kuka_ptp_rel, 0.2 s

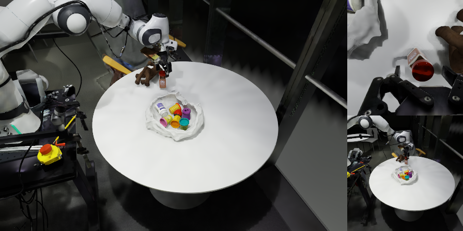R joints 24 62 0 -68 -1 131 0, 686 308 102, 0 0 -100, -41 91 0, 82. Camera 452 -835 901, 18 69 -70, 97 -26 0

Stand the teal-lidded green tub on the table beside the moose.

PTP_REL {A1 -0.49, A2 -3.98, A3 -0.33, A4 -3.88, A5 0.06, A6 0.01, A7 0.22}
GRIP(81.7)
